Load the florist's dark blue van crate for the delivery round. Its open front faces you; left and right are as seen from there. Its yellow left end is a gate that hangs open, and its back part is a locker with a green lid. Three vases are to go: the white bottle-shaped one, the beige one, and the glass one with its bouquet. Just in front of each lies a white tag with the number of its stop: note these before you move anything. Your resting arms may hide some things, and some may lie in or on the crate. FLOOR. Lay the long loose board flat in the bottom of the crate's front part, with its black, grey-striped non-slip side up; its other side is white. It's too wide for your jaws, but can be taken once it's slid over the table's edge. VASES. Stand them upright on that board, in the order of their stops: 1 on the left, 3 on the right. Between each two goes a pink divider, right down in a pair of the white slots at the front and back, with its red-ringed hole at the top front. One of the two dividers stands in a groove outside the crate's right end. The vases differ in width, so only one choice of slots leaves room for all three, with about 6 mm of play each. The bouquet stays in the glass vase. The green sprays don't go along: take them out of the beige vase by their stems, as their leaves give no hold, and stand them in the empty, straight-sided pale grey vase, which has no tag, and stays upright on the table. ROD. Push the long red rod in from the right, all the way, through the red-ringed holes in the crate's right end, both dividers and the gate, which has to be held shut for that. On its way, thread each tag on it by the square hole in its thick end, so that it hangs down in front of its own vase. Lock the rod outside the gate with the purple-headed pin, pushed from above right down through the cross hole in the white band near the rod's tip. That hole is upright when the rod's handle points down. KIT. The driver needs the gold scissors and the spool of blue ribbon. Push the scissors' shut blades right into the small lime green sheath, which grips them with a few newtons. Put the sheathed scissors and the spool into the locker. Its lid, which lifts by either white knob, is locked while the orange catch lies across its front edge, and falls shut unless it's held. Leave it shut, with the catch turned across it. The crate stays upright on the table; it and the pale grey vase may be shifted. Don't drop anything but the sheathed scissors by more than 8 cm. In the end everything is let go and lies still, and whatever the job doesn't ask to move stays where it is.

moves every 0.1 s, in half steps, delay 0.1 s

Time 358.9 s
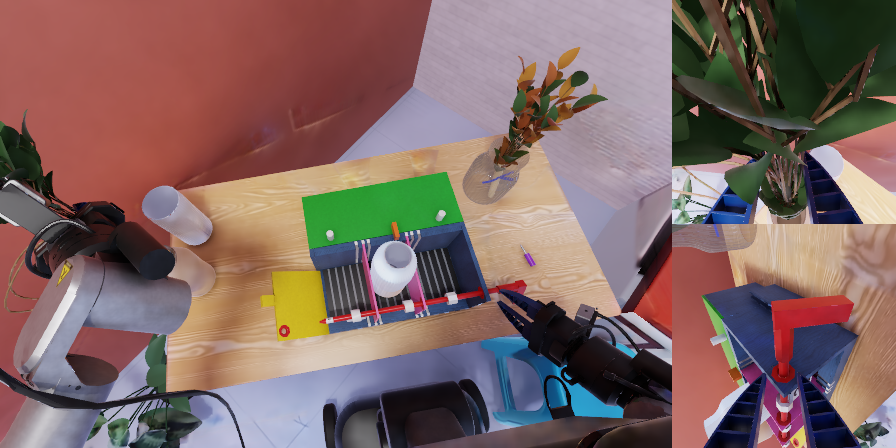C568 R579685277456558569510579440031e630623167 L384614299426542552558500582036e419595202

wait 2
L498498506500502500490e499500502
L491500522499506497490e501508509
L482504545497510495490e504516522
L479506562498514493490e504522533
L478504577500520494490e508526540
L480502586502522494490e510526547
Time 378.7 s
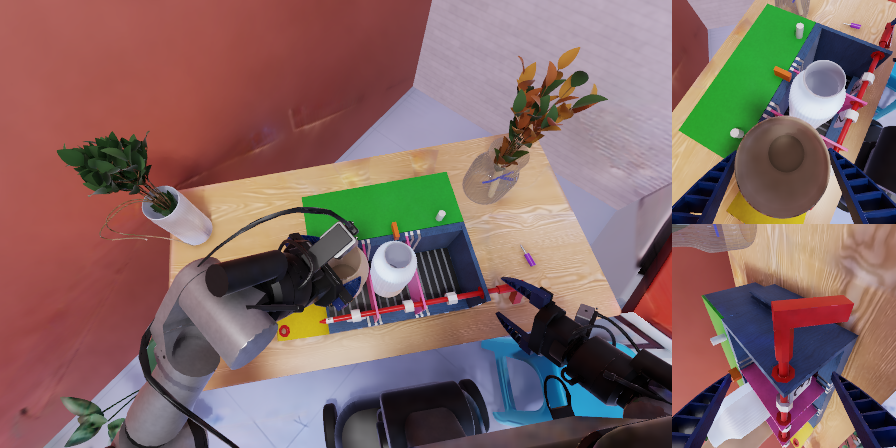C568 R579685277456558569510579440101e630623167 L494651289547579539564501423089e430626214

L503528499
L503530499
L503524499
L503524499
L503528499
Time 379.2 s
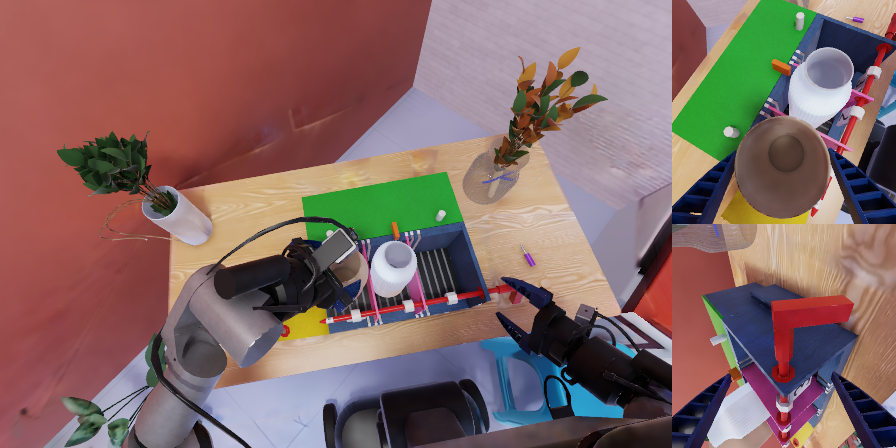C568 R579685277456558569510579440101e630623167 L494657289547579540564501423089e431628211

L501532498
L503524499
L503524499
L503528499
L501532496
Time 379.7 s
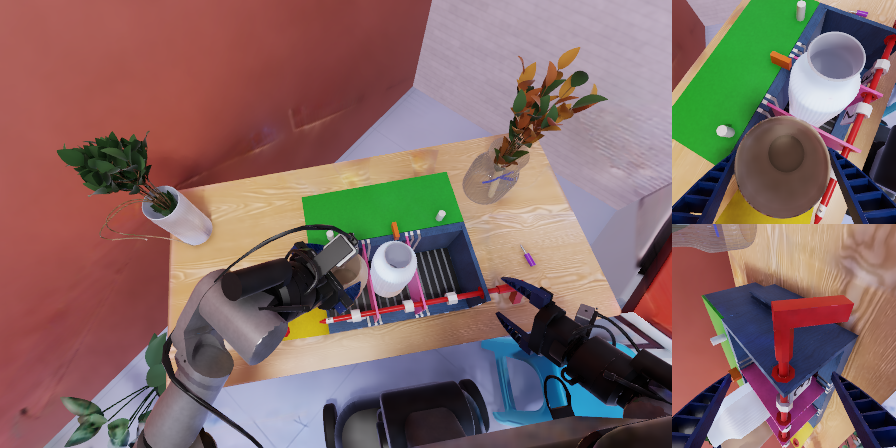C568 R579685277456558569510579440101e630623167 L494663289547579540564501423089e432631209

L503524497
L503524499
L503526499
L503524499
L503520499
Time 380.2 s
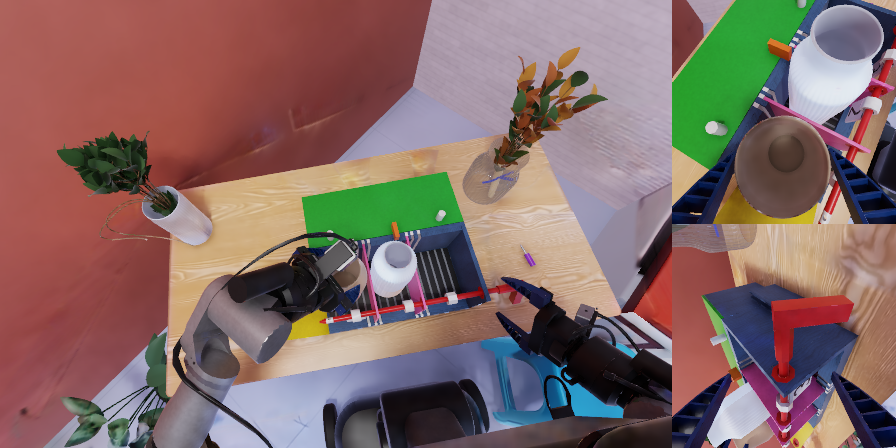C568 R579685277456558569510579440101e630623167 L494669289547579540564501423089e434634206

L503518499
L503512497498500499514
L503504499498500499514
L503502499500500500511
L501504496
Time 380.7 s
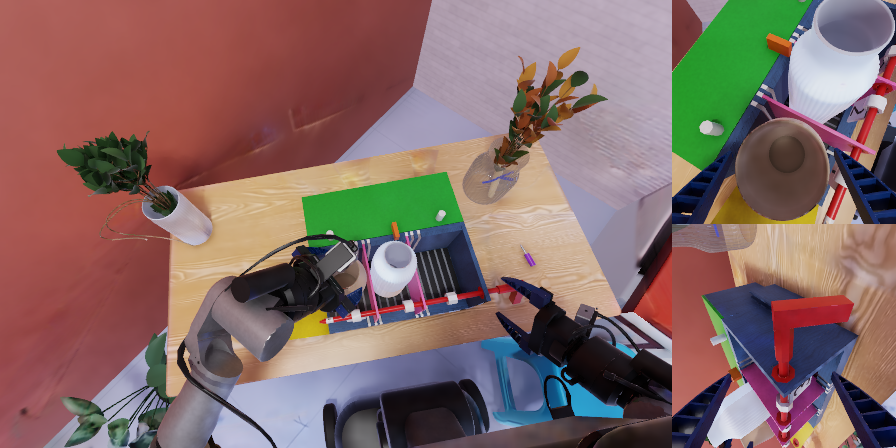C568 R579685277456558569510579440101e630623167 L494672289547579539564501423101e434635205

L501504496
L503502497
L496492492
L491482489
L485478489
L488484492
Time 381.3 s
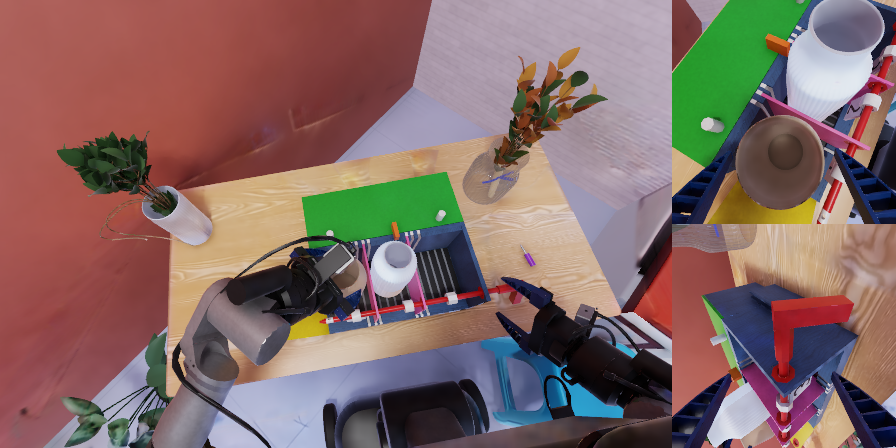C568 R579685277456558569510579440101e630623167 L493670288547579539564500423101e433633205

L486484491
L485480489
L485478489
L488484492
L493494496
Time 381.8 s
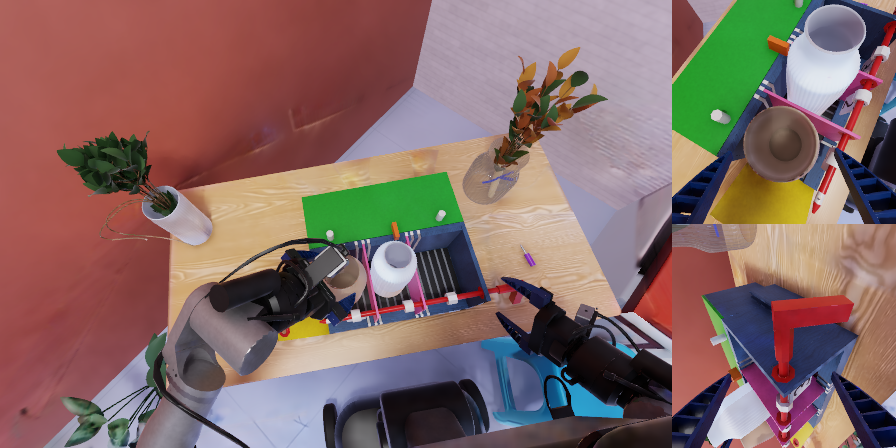C568 R579685277456558569510579440101e630623167 L490665285547579539564501423101e431631203

hold
hold
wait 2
R529516503492504500500e510500507
R595544513477518501500e534498525
R649552527469528499500e553496539
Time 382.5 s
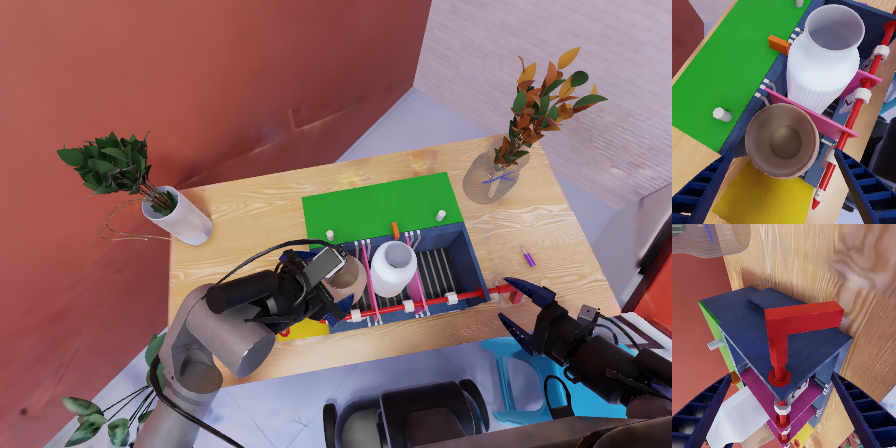C568 R584688277458561567507576435101e631623168 L489665285547579539564501423101e431630202

R631532530478524497500e546496535
R565508520492512498500e522498517
R515502505
hold
hold
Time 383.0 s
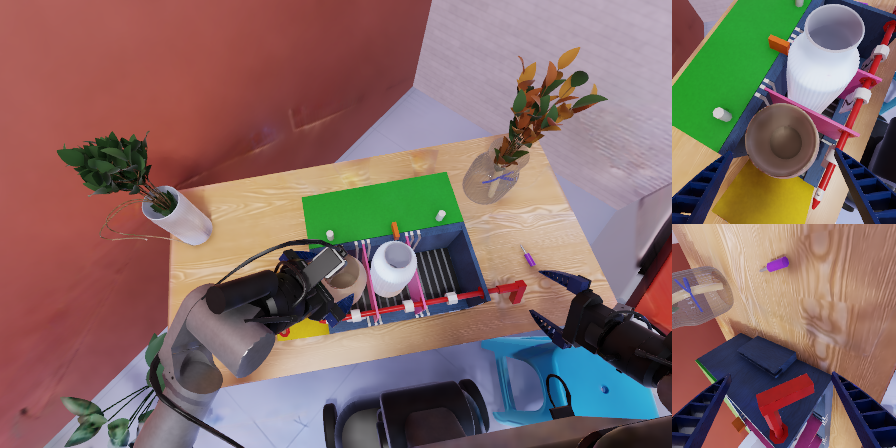C568 R604694281467570563497566425101e638622174 L489665285547579539564501423101e431630202

hold
R500502508499502502500e502506507
R502506526497508510500e504518520
R506514548497514518500e509534538
R510514576494522525500e511546560
R510512602491528535500e513554579
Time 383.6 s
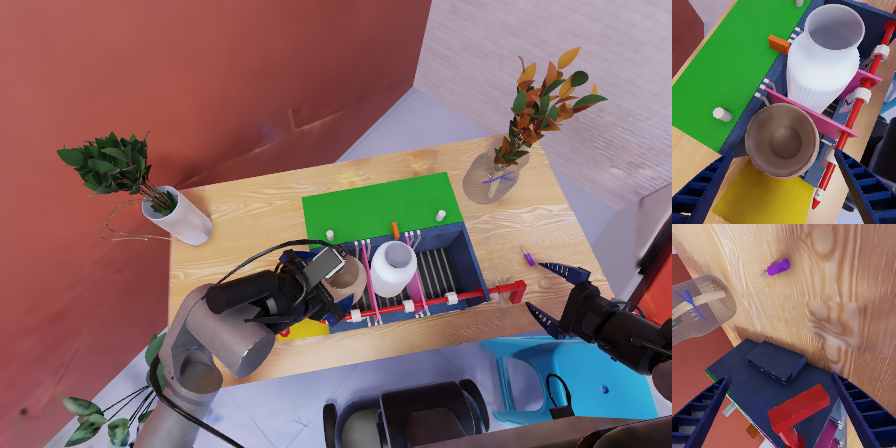C568 R605696288465568564484563424101e639627180 L489665285547579539564501423101e431630202

R506502621491530541500e512556596
R508492636493532544500e506552609
R504478650492532548500e501544618
R501462653490532551500e498534623
R497446652493530550500e494522622
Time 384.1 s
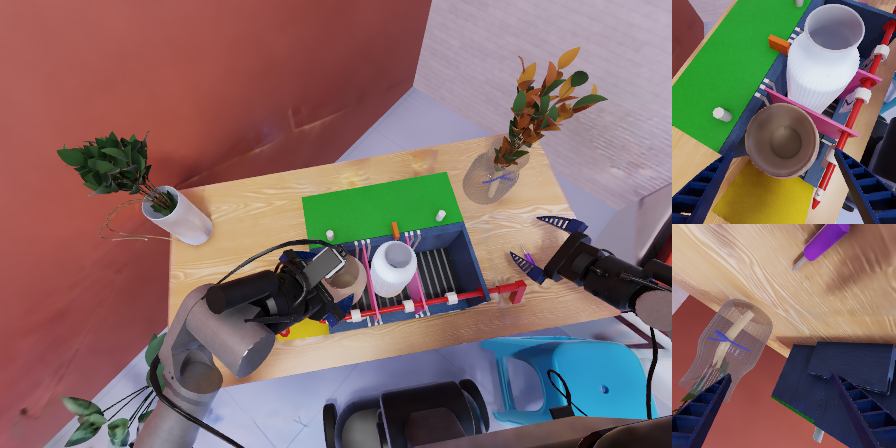C568 R606694320458559569439539430101e641639205 L489665285547579539564501423101e431630202

R494440641493528548500e490512614
R491436625493524544500e487504603
R491440604494518538500e488498586
R493448577497512529500e491494564
R497470545497506516500e494494538
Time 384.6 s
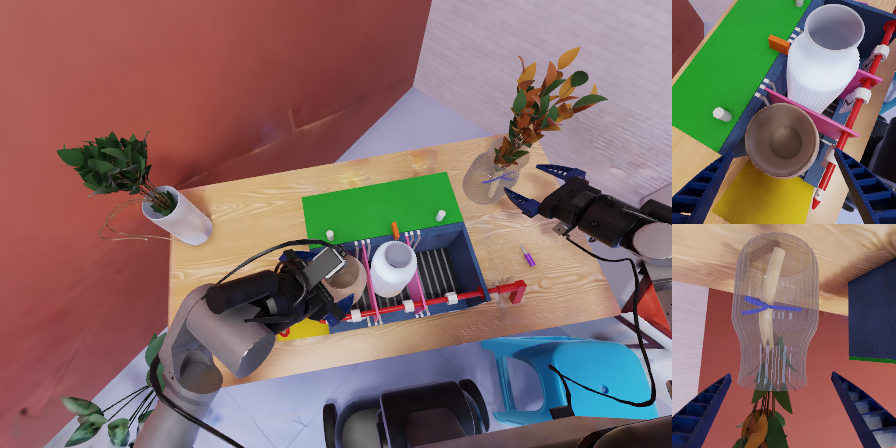C568 R604679351453545575416504445101e638642230 L489665285547579539564501423101e431630202

R497488516498502506500e497498516
R501498504
hold
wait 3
R495506509
R490510518
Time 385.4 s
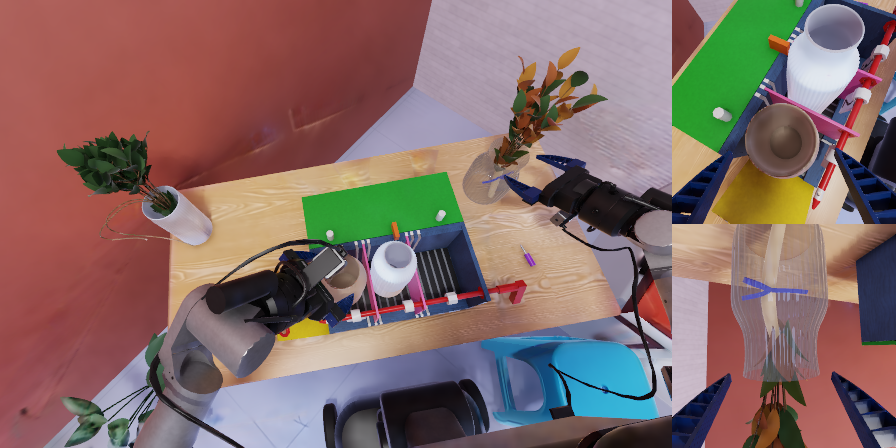C568 R603677356452544576415499447101e637641234 L489665285547579539564501423101e431630202

R485512522
R488508517
R486510517
R488512519
R485514521
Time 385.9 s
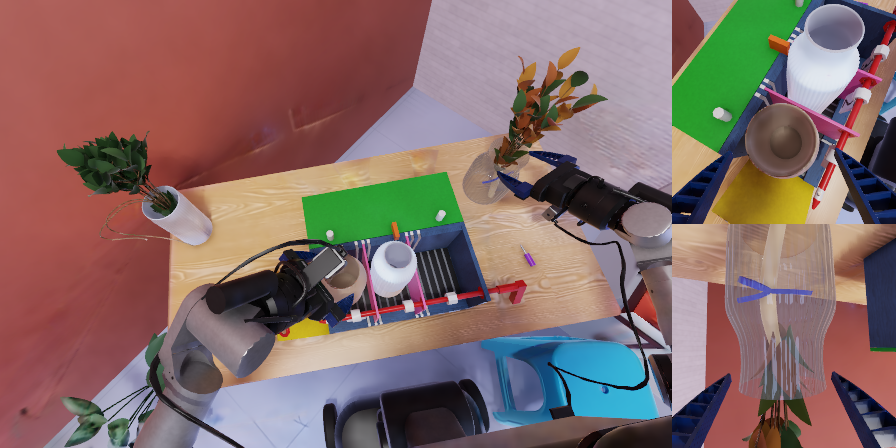C568 R601680360452544576415499447101e634642239 L489665285547579539564501423101e431630202

R488510517
R487508515
R488508517
R488508517
R489508515
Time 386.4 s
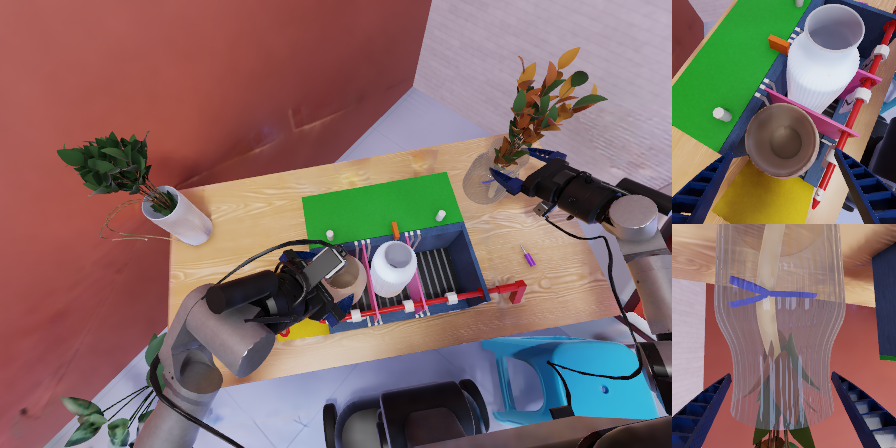C568 R598682364452544576415499447101e631642243 L489665285547579539564501423101e431630202

R490508512
R494504506500500500460
R497500503500500500460
R499500502500500500460
R499500502500500500460
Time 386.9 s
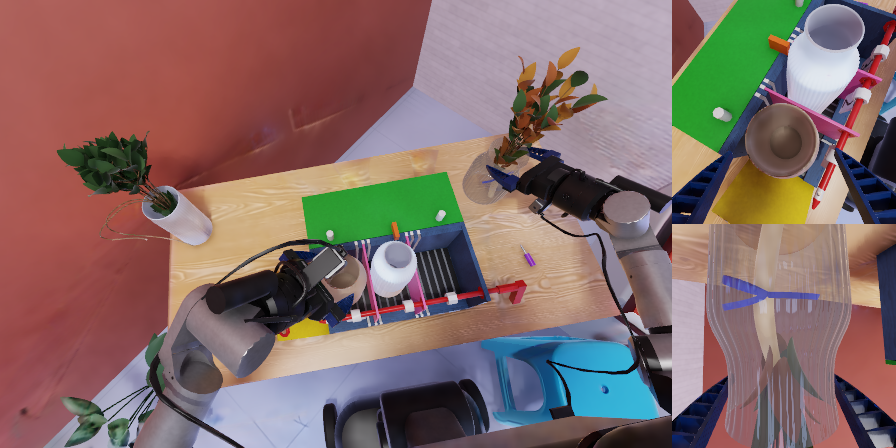C568 R597683367452544576415499447095e629642246 L489665285547579539564501423101e431630202

R500500500500500500460
R500488500
R500476500
R499470502
R498462506
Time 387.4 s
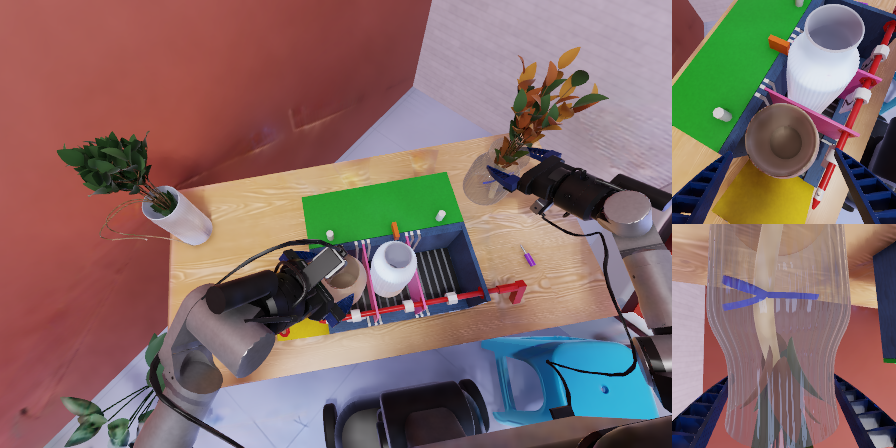C568 R597682366452546575415498447095e630641246 L489665285547579539564501423101e431630202

R499460504
R499464504
R501476504
R501484504
R501486504
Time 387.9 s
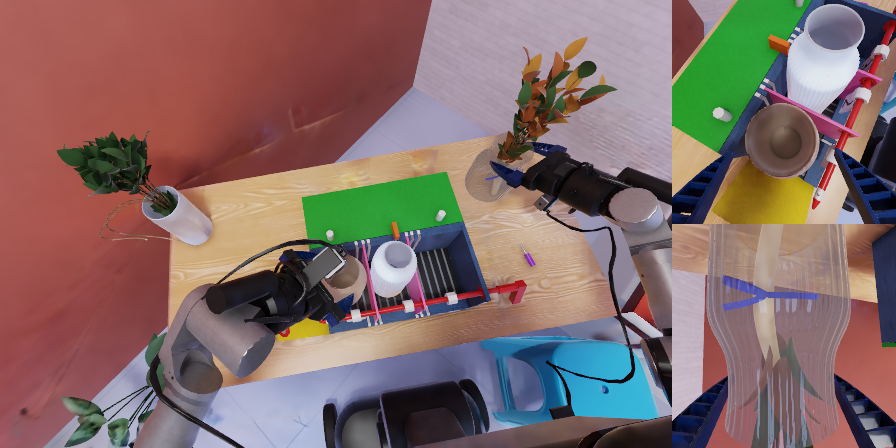C568 R597678366452545575415499447095e632640245 L489665285547579539564501423101e431630202

R498486506
R498486506
R498486506
R501488504
R501490504
R501494504
R501496503
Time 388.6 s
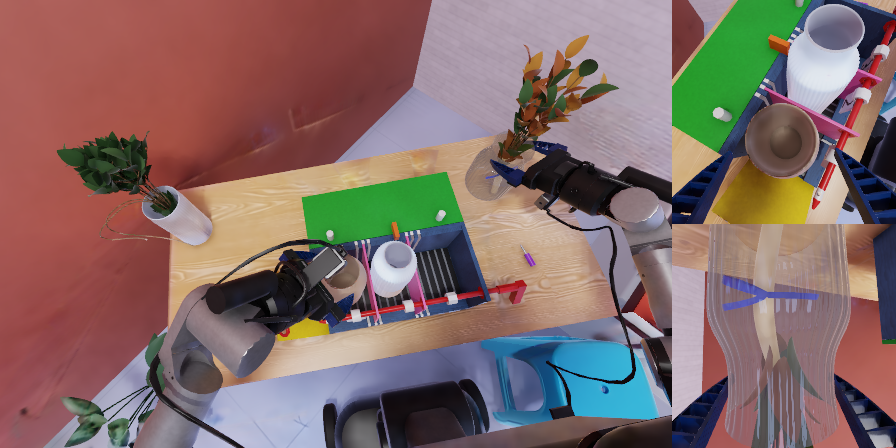C568 R596677366452545575415499447095e632640245 L489665285547579539564501423101e431630202

hold
hold
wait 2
R494488498502496501490e504496501
R479454487502482501490e519482508
R454414467503466499490e535464515
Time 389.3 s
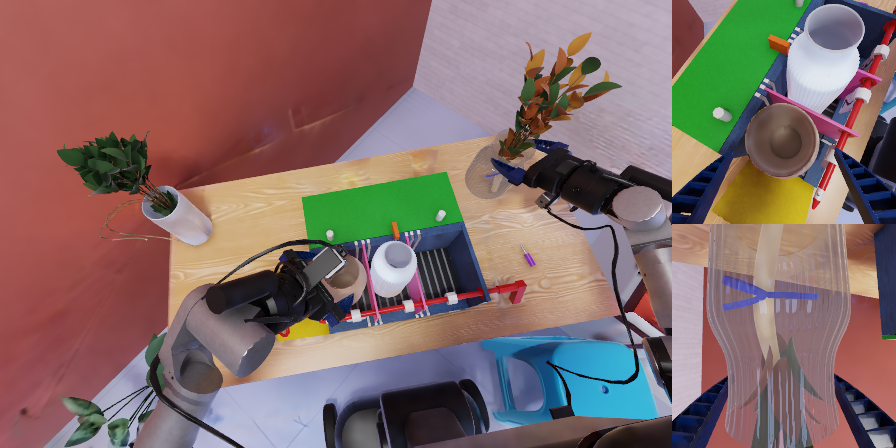C568 R595674366449544574417499444095e634638246 L489665285547579539564501423101e431630202

R435380446503452497490e547446519
R424370416502440494490e552432522
R425376385501434490490e553426518
R435394365500434485490e548424513
R453418362501438484490e539430508
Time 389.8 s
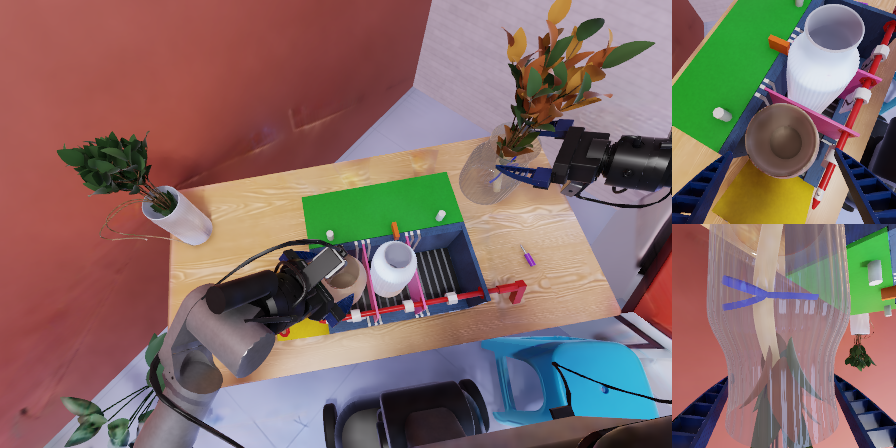C568 R578643344421546542454501411095e645624250 L489665285547579539564501423101e431630202

R472446380498452485490e528444504
R488472425497472491490e516466501
R497492470499488496490e506486500
R502504494
R501506498
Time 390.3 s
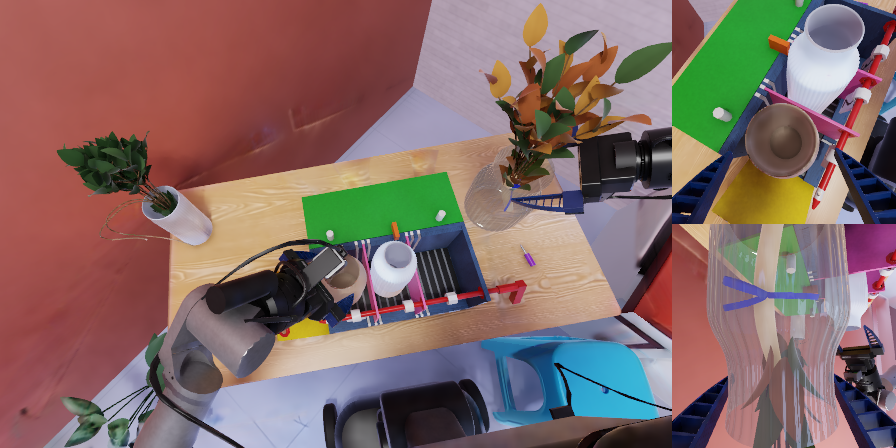C568 R572632324417552517482504402095e651614251 L489665285547579539564501423101e431630202

R501506498
R503504499
R503506499
R503504499
hold
R468514469497488503490e493510502
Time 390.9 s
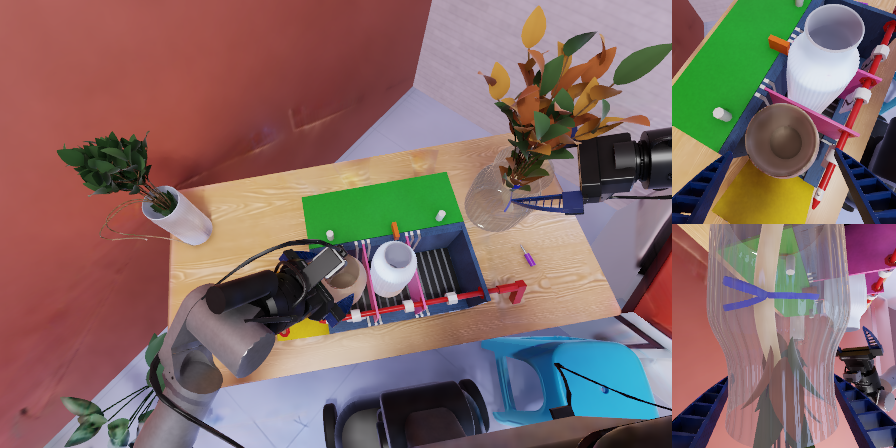C568 R572633324417553517483504402095e651613251 L489665285547579539564501423101e431630202

R401536400493462510490e479532506
R356542338490440518490e465548510
R384526355493448517490e470540509
R450510432498476508490e486518504
R490502486
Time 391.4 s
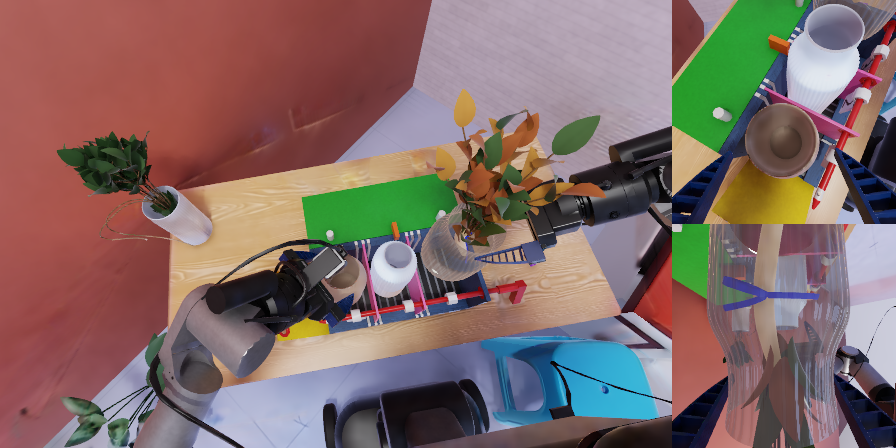C568 R551639299411544486515499401095e646621252 L489665285547579539564501423101e431630202

hold
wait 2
R500510500
R500522500
R504532501497502497490
R504528499
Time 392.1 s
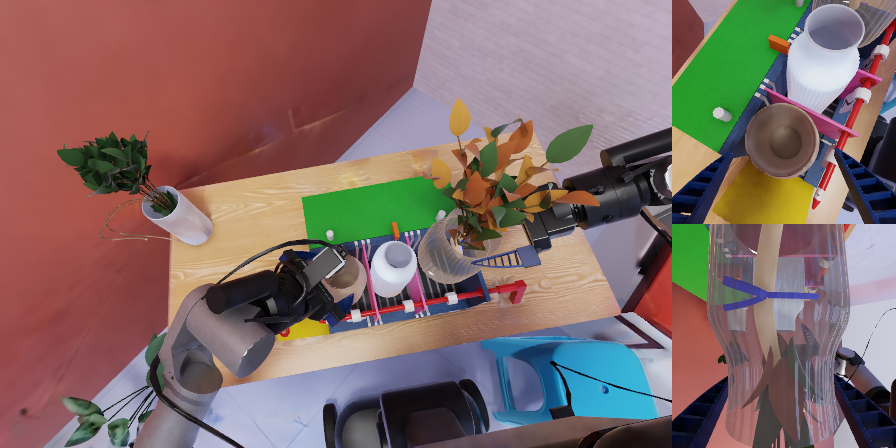C568 R549641297411544485517500401095e645622252 L489665285547579539564501423101e431630202

R502526501
R502528501
R502532501
R502528501
R500526500
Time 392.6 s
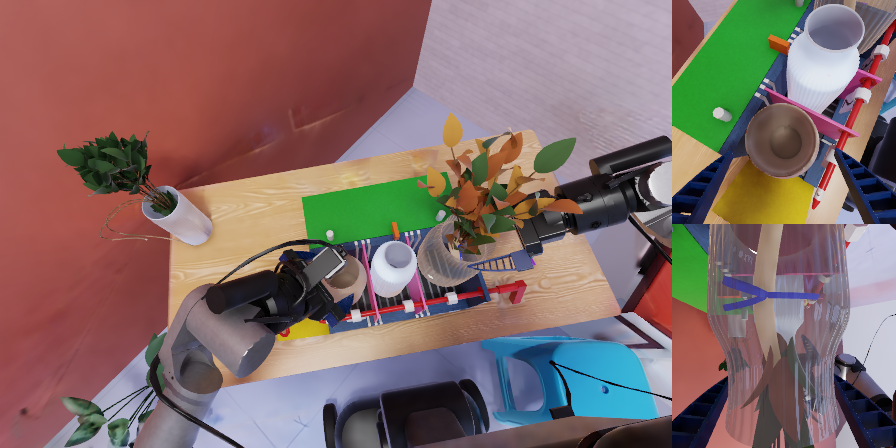C568 R550649297412545485517499401095e644625251 L489665285547579539564501423101e431630202

R500530500
R501532498
R503526499
R503526499
R502530501
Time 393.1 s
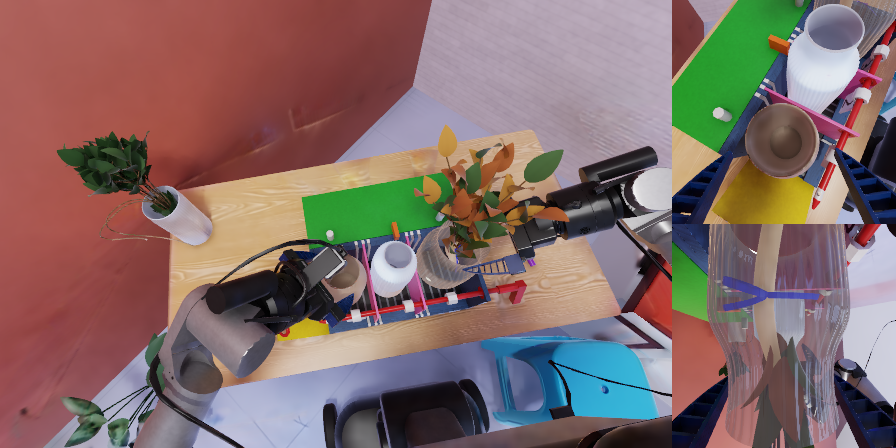C568 R550655297412545485516499401095e643627250 L489665285547579539564501423101e431630202

R501534498
R501526498
R501526498
R501530498
R501532498
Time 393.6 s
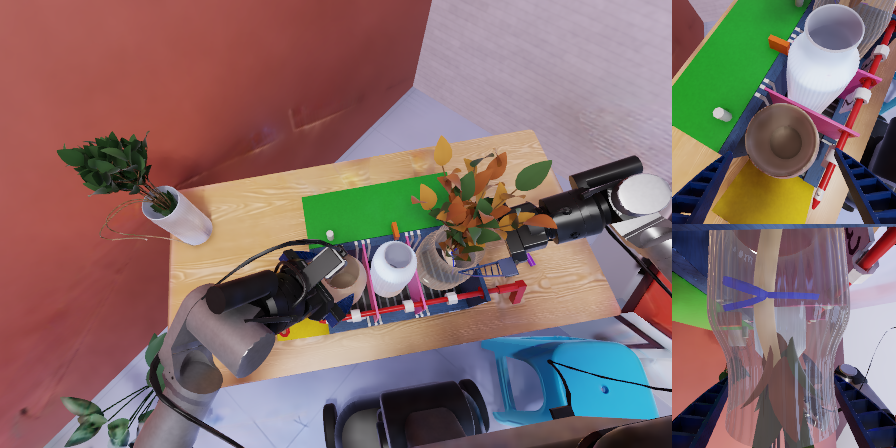C568 R550662297412545485516499401095e641630249 L489665285547579539564501423101e431630202

R503526499
R503526499
R501530496
R502532494
R501526496
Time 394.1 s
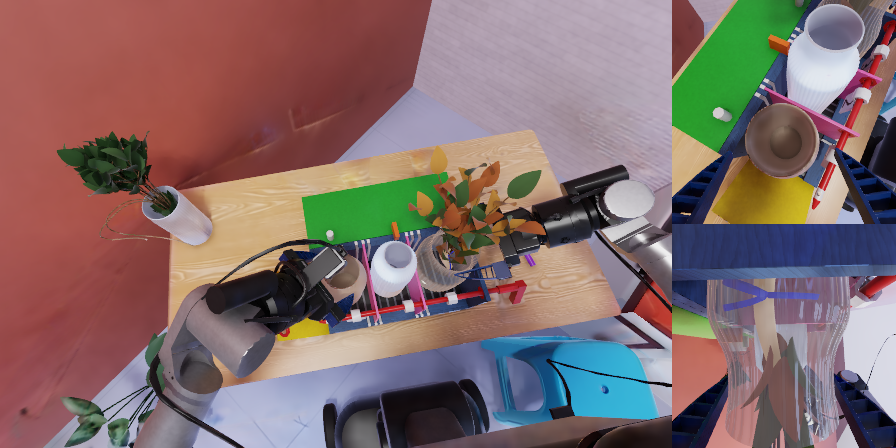C568 R550668298412545485516499401095e639632249 L489665285547579539564501423101e431630202

R501528496
R501530496
R501524496
R499520496
R499520496
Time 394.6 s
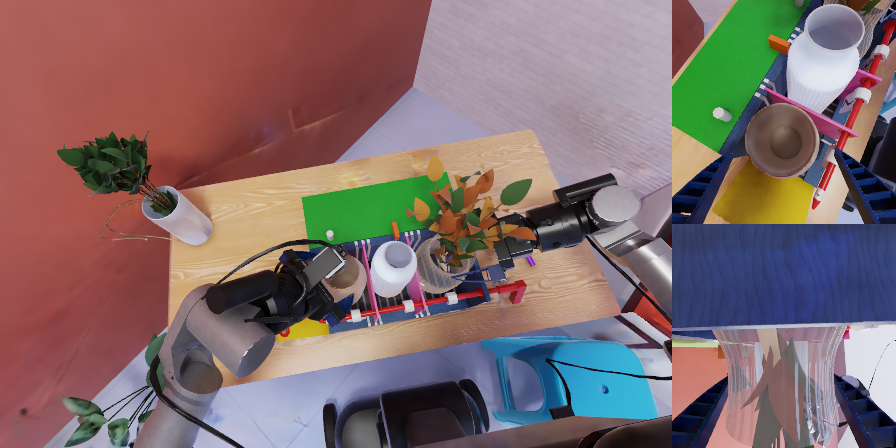C568 R550675298412545485516499401095e637634249 L489665285547579539564501423101e431630202

R501512496500498500514
R501504496500498500507
R501502496498500499506
R504508495
R504508495
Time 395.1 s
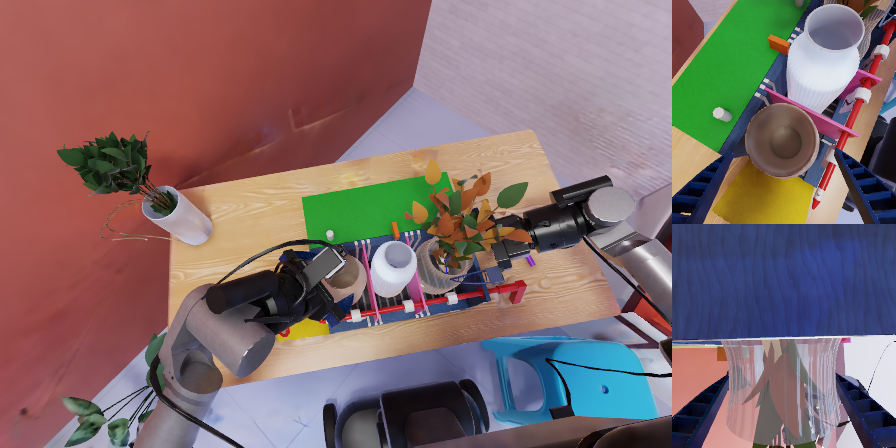C568 R549676298411544485516499401101e637634249 L489665285547579539564501423101e431630202

R503508497
R513500500
R523494501
R525490506
R522492505
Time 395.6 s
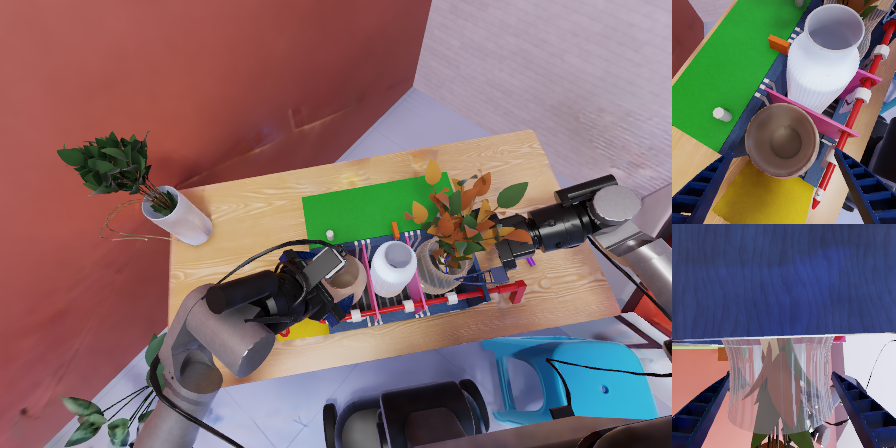C568 R552675298412544485516498401101e638634249 L489665285547579539564501423101e431630202

R520492504
R518494503
R518494503
R516494503
R514494502
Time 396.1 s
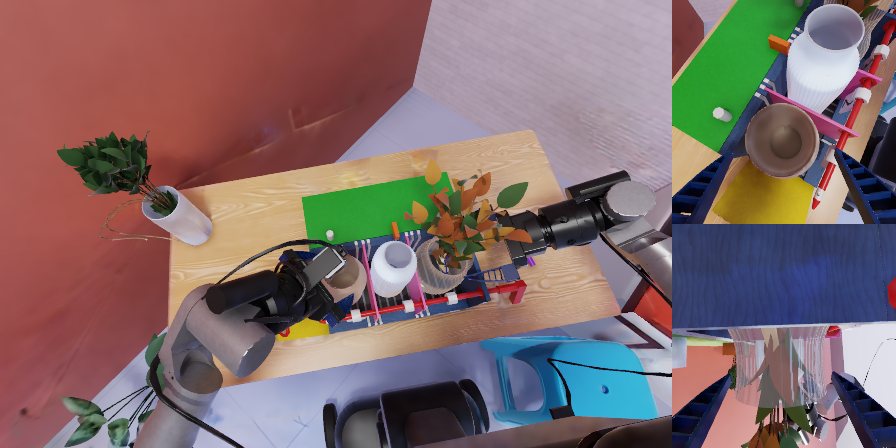C568 R556673298412544485516498401101e639632248 L489665285547579539564501423101e431630202

R512494502
R510496501
R510498503
R511498504
R511496504
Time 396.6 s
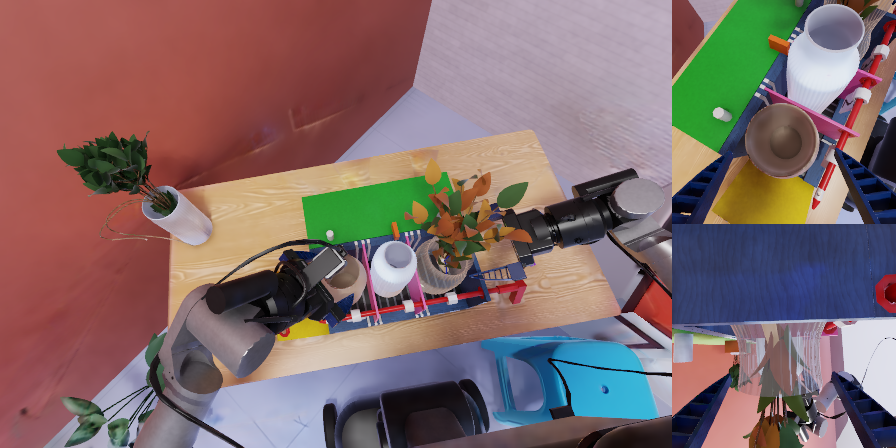C568 R559672299412544485516498401101e640631248 L489665285547579539564501423101e431630202

R510494503
R510494503
R510496503
R510496503
R510494503
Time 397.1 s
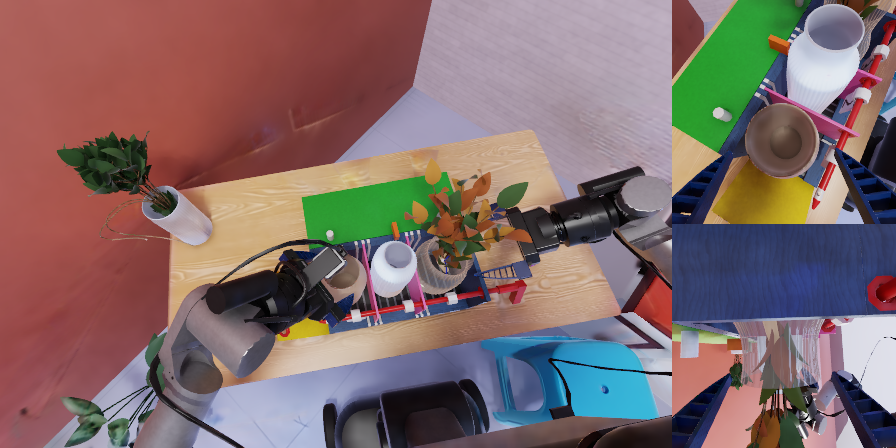C568 R561671299412544485516498401101e641630248 L489665285547579539564501423101e431630202

R510494503
R510496501
R508498502
R504500501
hold
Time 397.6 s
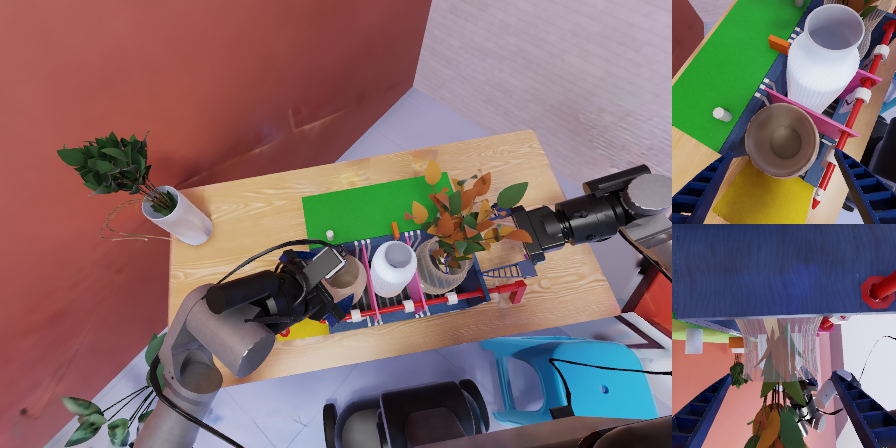C568 R563670299412544485516498401101e642629249 L489665285547579539564501423101e431630202

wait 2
R511508491495494488500e504486514
R541530471483482459500e510456536
R576544463475478438500e511434552
R574530477483484447500e510442541
R538512493493494475500e505472518
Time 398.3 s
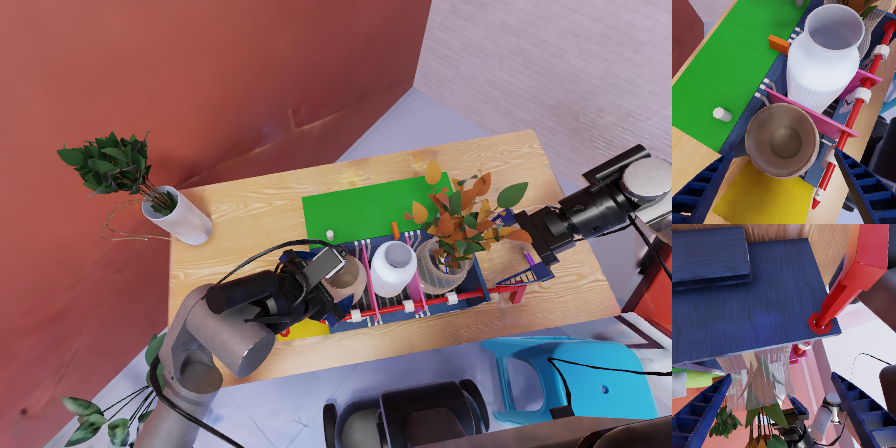C568 R573676294431565469523480405101e644622255 L489665285547579539564501423101e431630202

R509502499
hold
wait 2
R512512487493498489500e498496508
R541534462477494466500e492484520
R568546450469494446500e486476531
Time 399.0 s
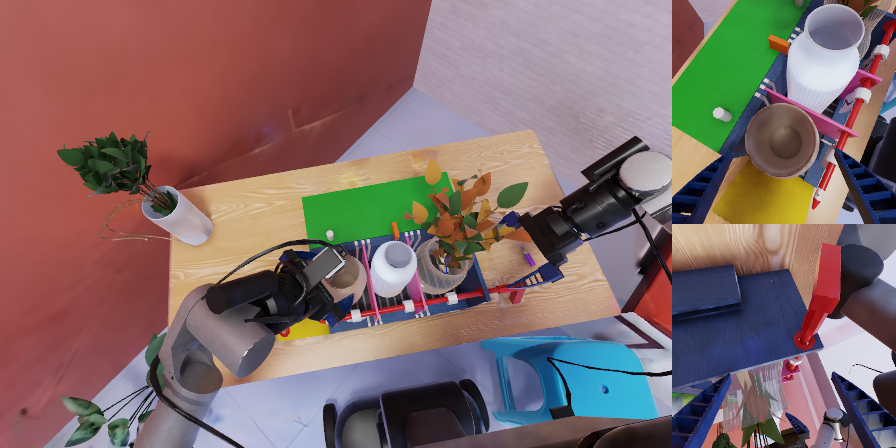C568 R579679291441572463522470407101e644618258 L489665285547579539564501423101e431630202

R561534465477496453500e490480526
R527514487491498481500e495490511
R505502497
hold
hold
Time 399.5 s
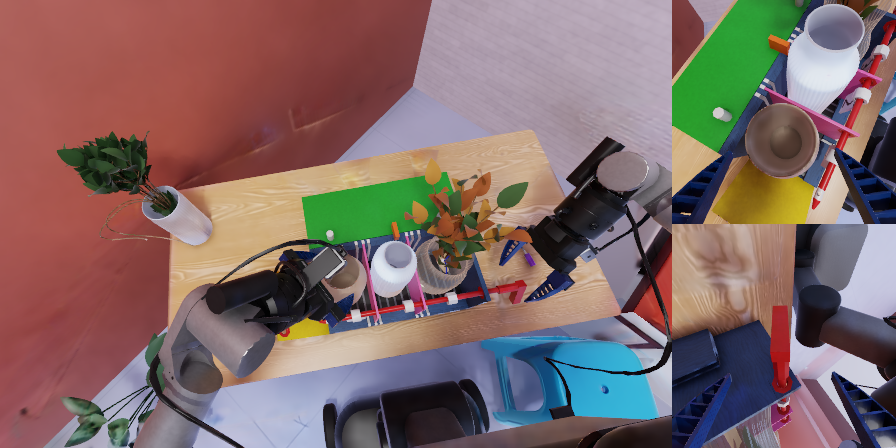C568 R588685285460578452514453413101e642615262 L489665285547579539564501423101e431630202

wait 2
L500502500501498498500e500500494
L495512496500494494500e498500479
L488526490500488492500e498500458
L483540482500482487500e499496437
L479548475500478485500e500490420
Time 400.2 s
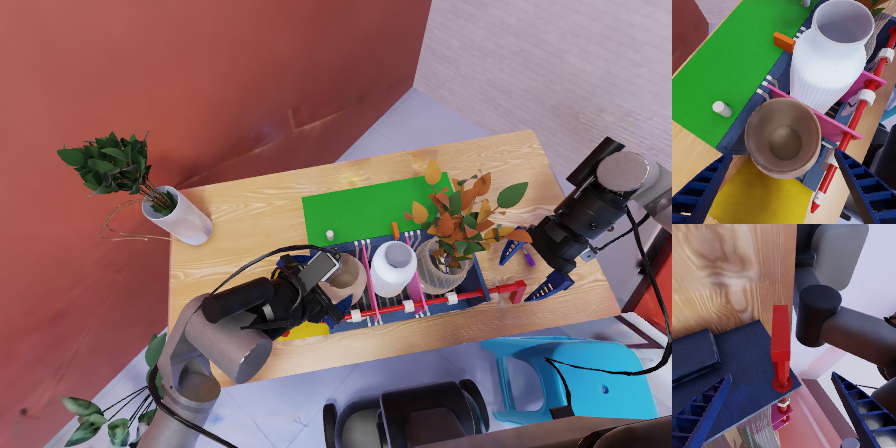C568 R588685285460578452514453413101e642614262 L488668284548576543568498427101e430630195

L469554465500474487500e501482410
L466554456500472487500e504472407
L462552448500472487500e506462406
L460546441501472490500e509454409
L459540437502472492500e511448418
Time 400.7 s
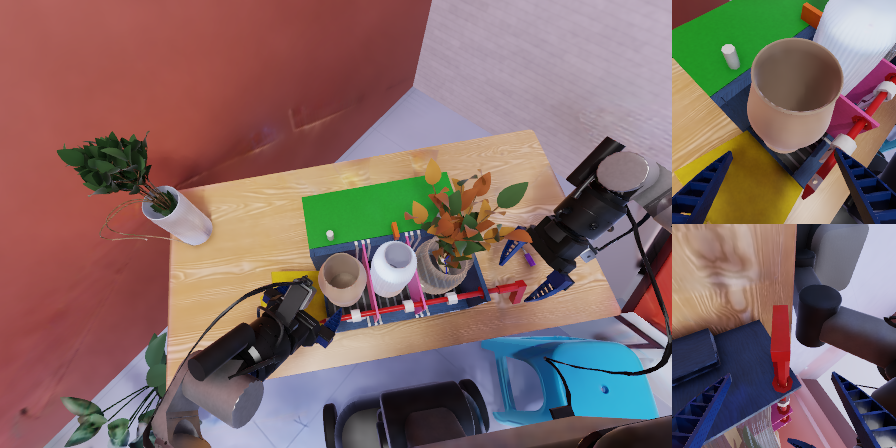C568 R588685285460578452514453413101e642614262 L480680275545569556583490445101e431623174

L463532436500476494500e512444428
L468526440499480496500e511448445
L474516450501482498500e509454457
L481512459501488498500e508462469
L491506476501494498500e505478483
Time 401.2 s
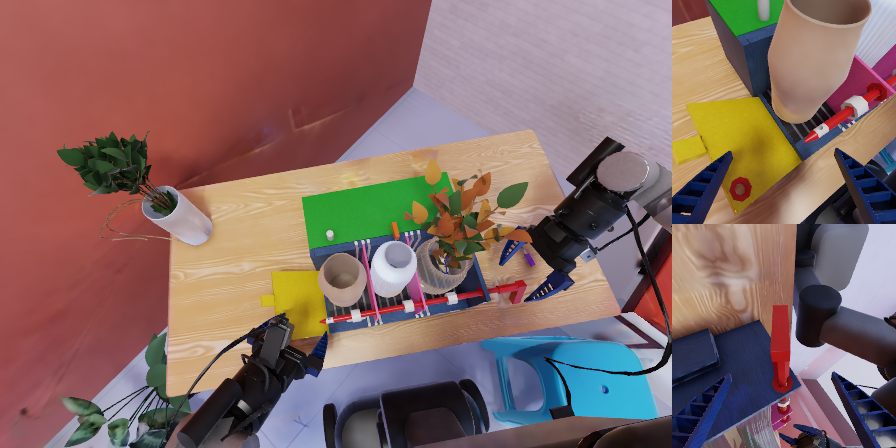C568 R588685285460578452514453413101e642614262 L471686262536566565592487462101e434611158

L493504489e502492492
L496500499
hold
hold
hold
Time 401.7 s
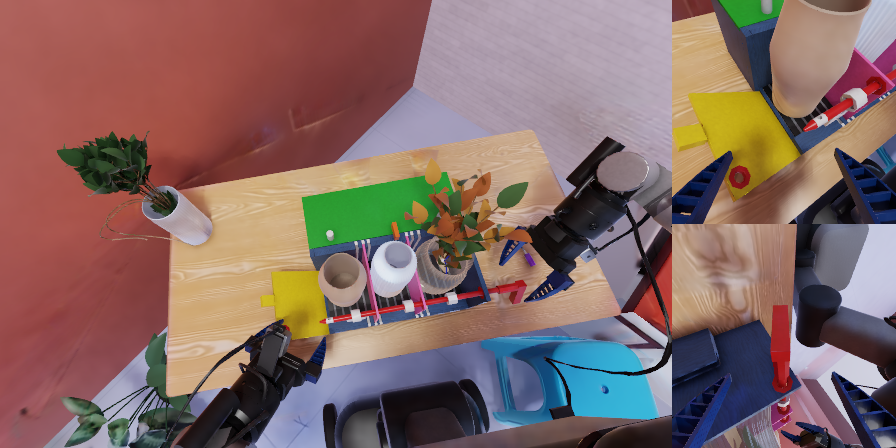C568 R588685285460578452514453413101e642614262 L471687259536566566592487464101e435610156

L489506503502494501500e506508494
L465528506508484502500e519522487
L443560501513474506500e531538480
L437584489515470507500e544552478
L454596471515472507500e553558477
L481598459513474506500e558558480
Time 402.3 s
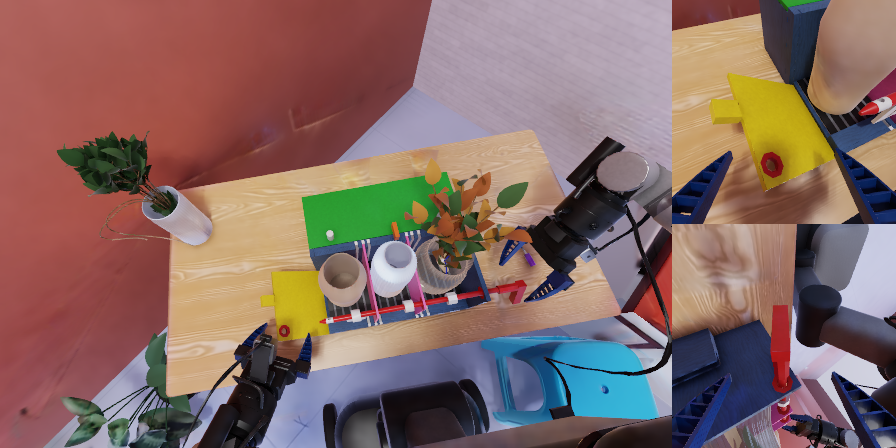C568 R588685285460578452514453413101e642614262 L459699259519559578598495480101e442617152

L512588454511484505500e557554486
L529568461510492503500e547542491
L529542473508498502500e533528496
L517520486e513512498
L504504499
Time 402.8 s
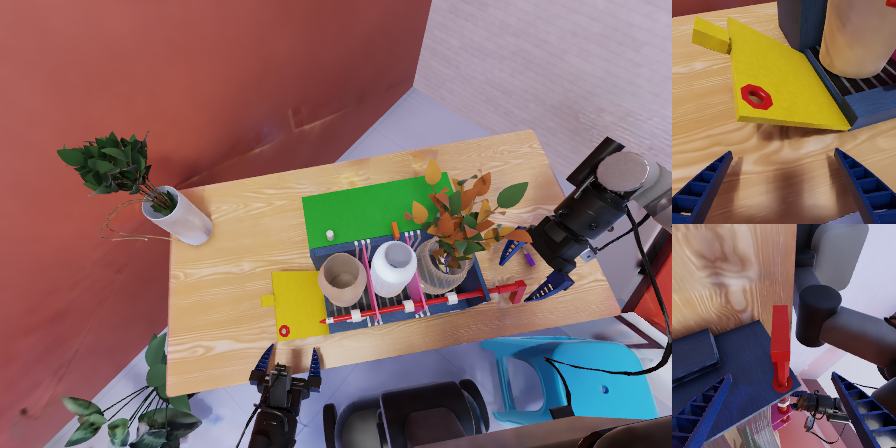C568 R588685285460578452514453413101e642614262 L461716251508553585600500491101e453628149

hold
hold
hold
R495510494500500500460 L500502500498500499460
R491520489500500500460 L500502500498500499460
R490522486500498500460 L499498502500500500460
